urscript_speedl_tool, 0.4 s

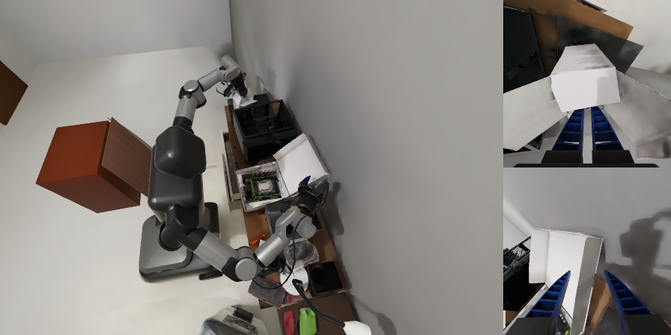R 311 904 448, 46 39 80, 75 31 -58, 66. L -53 951 1137, 22 94 25, -49 -12 86, 10. Camera 1120, 0 86 51, 100 0 0

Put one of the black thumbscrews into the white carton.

speedl(in_tool([0.000, 0.000, 0.000, 0.00, 0.00, 0.00]), a=5) # right
rq_move(90) # right
speedl(in_tool([-0.001, -0.001, 0.001, 0.00, -0.01, 0.00]), a=5) # left
rq_move(196) # left
